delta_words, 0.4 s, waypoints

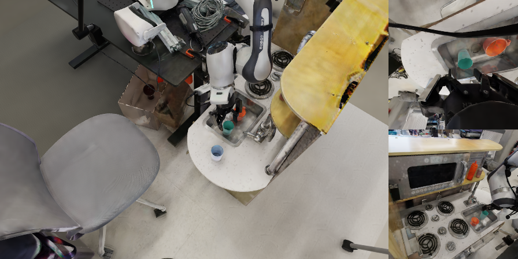R 142 908 486, 19 92 -33, 85 2 52, 70. Camera 934, 0 89 45, 100 0 0

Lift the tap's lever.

R left 8 up 21 near 3 tipnear 6 ccw 17 tipright 7 open 1
